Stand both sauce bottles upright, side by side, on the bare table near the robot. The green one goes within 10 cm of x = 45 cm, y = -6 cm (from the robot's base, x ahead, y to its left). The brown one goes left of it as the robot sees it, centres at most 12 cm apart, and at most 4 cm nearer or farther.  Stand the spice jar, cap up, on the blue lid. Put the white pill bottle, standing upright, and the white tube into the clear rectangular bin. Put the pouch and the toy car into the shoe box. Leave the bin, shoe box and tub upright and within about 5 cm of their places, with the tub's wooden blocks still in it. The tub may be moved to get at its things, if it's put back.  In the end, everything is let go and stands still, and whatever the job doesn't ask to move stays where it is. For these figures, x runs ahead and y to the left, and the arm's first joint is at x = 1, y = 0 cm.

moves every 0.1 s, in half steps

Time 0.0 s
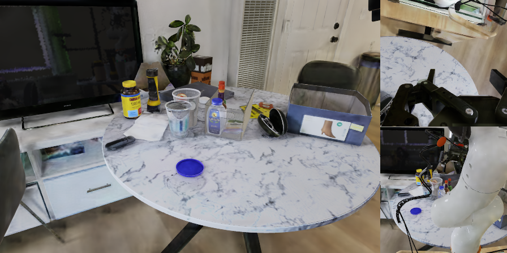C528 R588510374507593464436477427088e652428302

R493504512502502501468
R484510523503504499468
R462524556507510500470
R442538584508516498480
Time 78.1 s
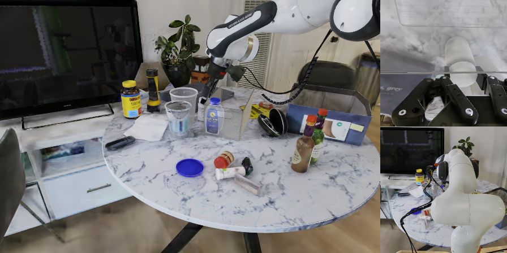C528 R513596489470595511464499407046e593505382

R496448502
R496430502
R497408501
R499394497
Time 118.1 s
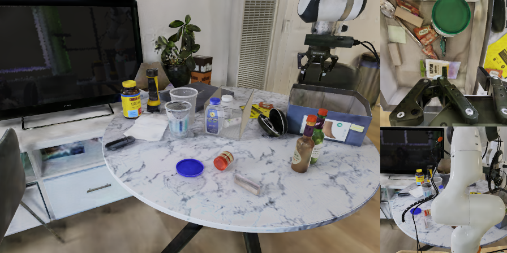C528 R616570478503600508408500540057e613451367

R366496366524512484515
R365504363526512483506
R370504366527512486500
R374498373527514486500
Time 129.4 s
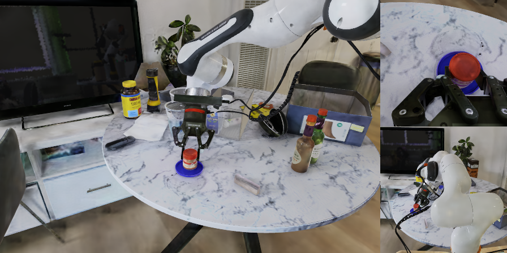C528 R498611400489571431401499515044e581505373

R498504480498490499490
R498504480498490499490
R500504481499490497490
R500504484499492497490
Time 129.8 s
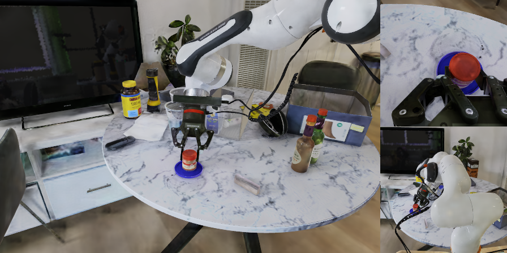C528 R498611398491570429401499513044e580506372

R502504489501494498490
R505504499
R508504502
R509504505
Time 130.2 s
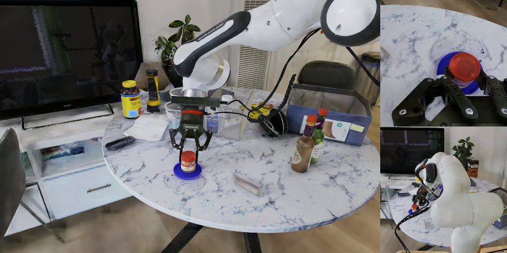C528 R497611397492570429401499511044e580507371

R509504505
R509504505
R507504504
R507504504
R505504503
R505504503
R505504503
R505504503501500498522
R505504503501500498522
R505504503501500498522
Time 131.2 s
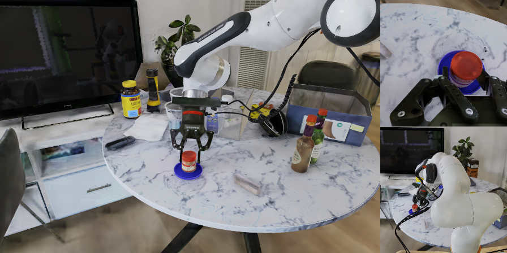C528 R499612397493571430401501510055e580507371

R500500500500502500516
R493488500501502503507
R487482502
R487482502
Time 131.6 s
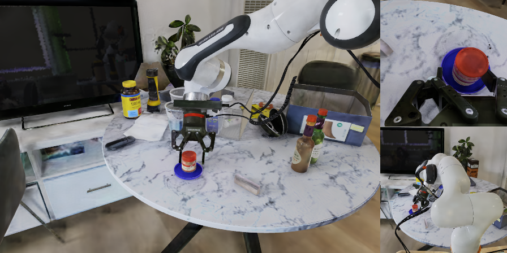C528 R499613397494571430401501510066e580508371

R488482500
R492486498
R497490498
R502496497
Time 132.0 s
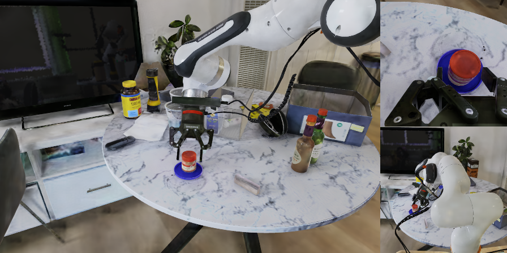C528 R498611398493571430400499510066e580507371

R505500496
R505502496
R503500495
R502498497
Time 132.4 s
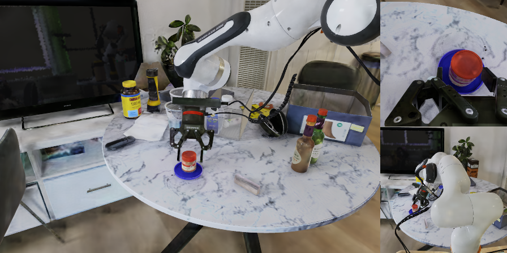C528 R498612397493571430401500510066e580506371

hold
R500496500
hold
hold
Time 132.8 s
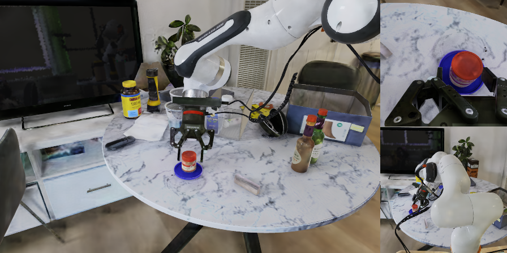C528 R498611397493571430401500510066e580505371

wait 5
R499488506
R500474512
R504442524
R508414530
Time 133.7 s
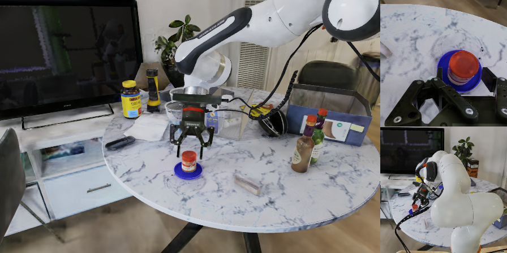C528 R498608399491571431401498511066e580503372

R530392516
R551380496
R571398471497494493471
R583418452497490493471
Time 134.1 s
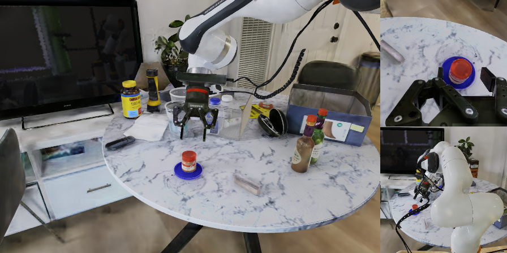C528 R501593401490571430401498512059e583491372

R593450442498468496473
R599478440499450497483
R607500438500432496492
R608510437500422496500
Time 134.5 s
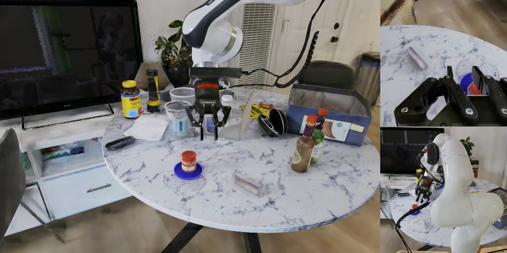C528 R514589393506571429400498490037e584480369

R606514436502416497500
R606512440502414497500
R598508449502418497500
R591506457502422497500
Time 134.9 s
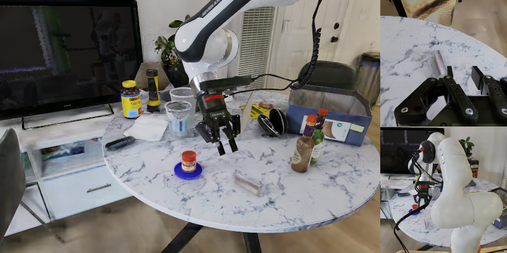C528 R527593383533571438412499452037e581477364

R573518472501442498500
R559532484501458498500
R540538499503474499500
R529540510503484499500
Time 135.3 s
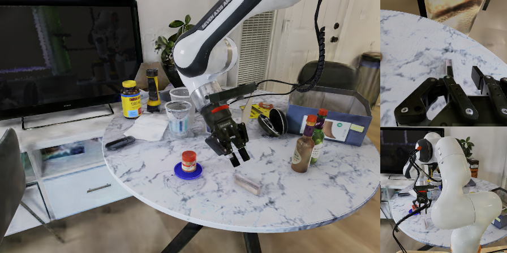C528 R534597378545570445423499436037e579474360

R516528516503490499500
R509518520503492499500
R504514521504492500500
R504512521504494500500
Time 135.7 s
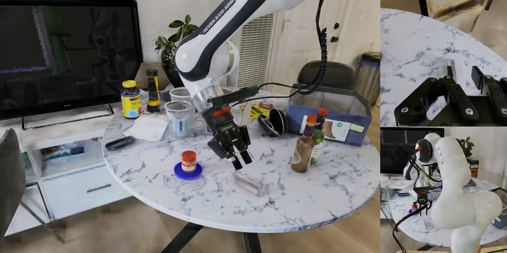C528 R535599377545570445423499436037e579475360

R504512521503494499500
R505510519503494499500
R502510515503494499500
R498508511
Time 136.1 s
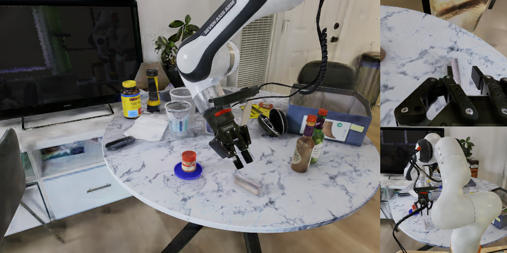C528 R536600379546570446425500434037e579475360

R496506507
R492504505
R492502505
R495500504
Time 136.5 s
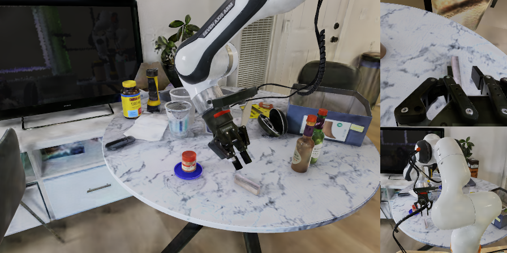C528 R535601380547571448425500433037e578476360

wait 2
R503496499
R504496498
R504496498
R502496497
R502496497
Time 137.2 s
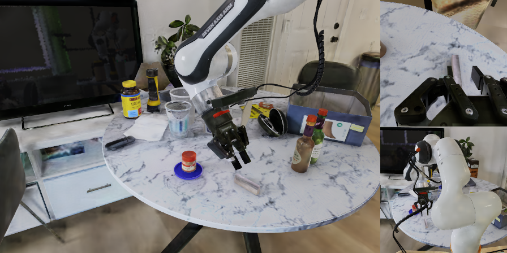C528 R535601380547571448425500433037e578476360

R502496497
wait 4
R500510500
R500520500
R500538500
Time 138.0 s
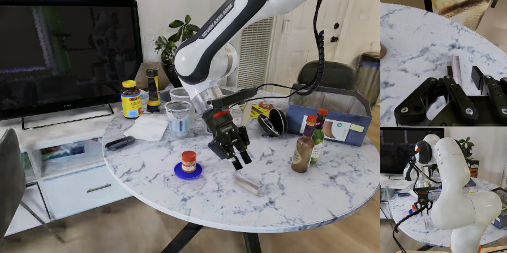C528 R536601380548570447425500433037e578477360

R499554502
R497566505
R496574507
R494568510
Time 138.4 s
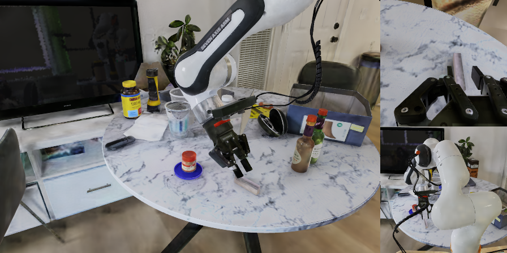C528 R537608379548569446425501433037e577481361

R494558510
R491540511
R490526513
R490516513504500505500
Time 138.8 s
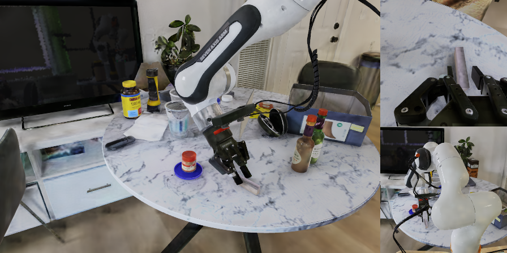C528 R537613379549569446425501433037e576485362

R491512511504500505500
R492512509
R495512509
R496512507
